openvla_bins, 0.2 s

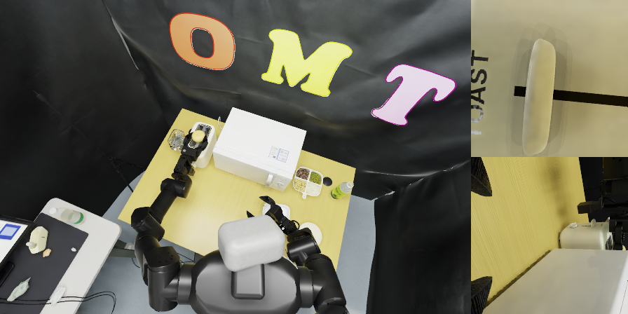R 85 238 1212, -64 -34 69, 68 -66 31, 92. L -200 -127 1316, 29 -81 51, -95 -23 19, 70. Camera 1343, 2 -41 -91

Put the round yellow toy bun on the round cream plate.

128 128 128 128 128 128 255 128 128 128 127 128 128 79
